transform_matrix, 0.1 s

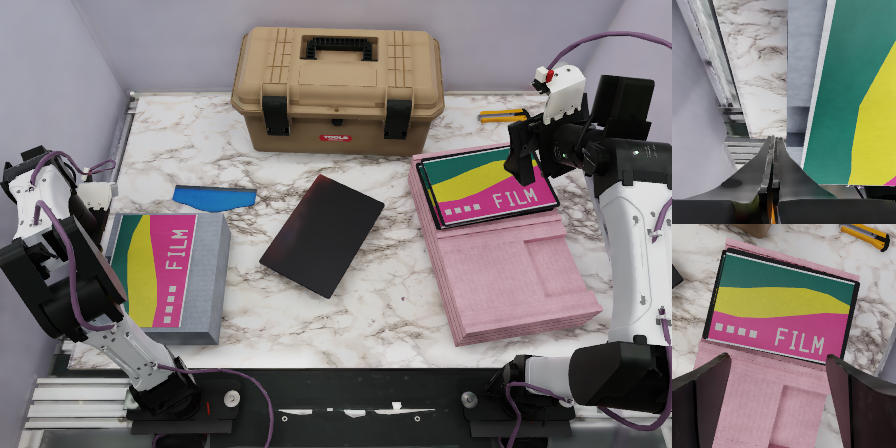R 345 -302 306, 73 26 -63, 41 -91 10, 80. L 233 487 105, -1 4 -100, 0 -100 -4, 0. Camera -156 25 960, 49 0 -87, 0 -100 0
right matrix: 0.548 0.408 0.730 0.345 0.332 -0.907 0.257 -0.302 0.768 0.102 -0.633 0.306; gripper: 0.080
left matrix: 1.000 -0.001 -0.011 0.233 -0.001 -0.999 0.039 0.487 -0.011 -0.039 -0.999 0.105; gripper: 0.000

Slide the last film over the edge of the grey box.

right matrix: 0.273 0.624 0.732 0.400 0.563 -0.721 0.404 -0.249 0.780 0.302 -0.548 0.288; gripper: 0.076
left matrix: 1.000 -0.004 0.008 0.239 -0.005 -0.999 0.054 0.491 0.007 -0.054 -0.999 0.097
